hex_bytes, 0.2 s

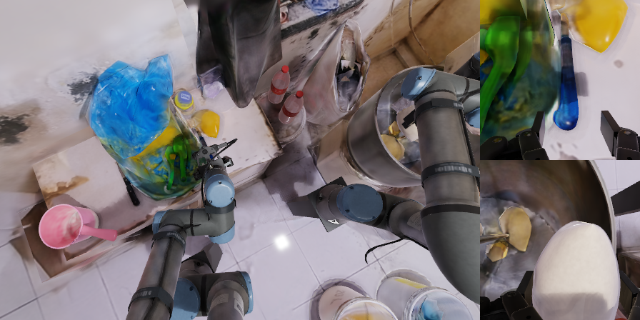R 599 822 294, 1 98 -18, -92 -6 -38, 76. L -105 917 170, -18 89 42, 92 0 39, 55. Camera 1224, 0 98 19, 100 0 0

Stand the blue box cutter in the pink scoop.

7D97B993281C83080898F7D17EB8F2800800800612
